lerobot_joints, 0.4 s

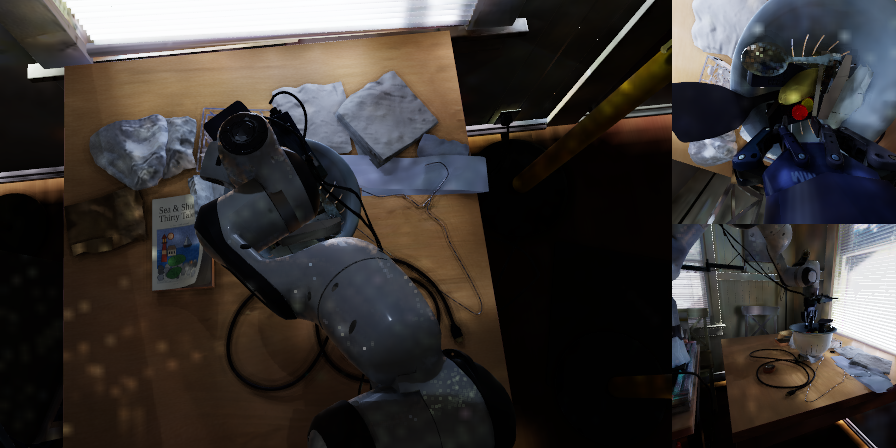R joints -16 43 29 -94 -26 131 -89, 676 114 156, 0 1 -100, -92 -40 -1, 46. Camera 343 34 1265, 24 -4 -97, -16 -99 0
{"j1.pos": -15.5, "j2.pos": 42.7, "j3.pos": 29.2, "j4.pos": -94.1, "j5.pos": -25.6, "j6.pos": 130.9, "j7.pos": -88.9, "grip.pos": 52}

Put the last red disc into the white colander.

{"j1.pos": -17.8, "j2.pos": 34.3, "j3.pos": 32.6, "j4.pos": -94.2, "j5.pos": -21.2, "j6.pos": 122.5, "j7.pos": -91.5, "grip.pos": 52}
